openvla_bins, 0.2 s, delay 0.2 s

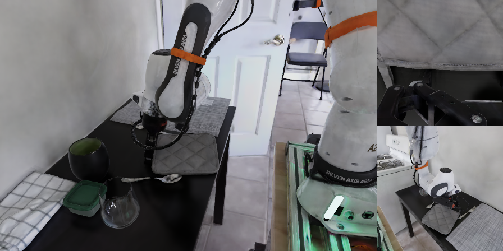R -129 97 825, -20 83 52, 0 53 -85, 89. Camera 511, -2 -85 -52

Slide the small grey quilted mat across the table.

143 129 127 128 134 118 255
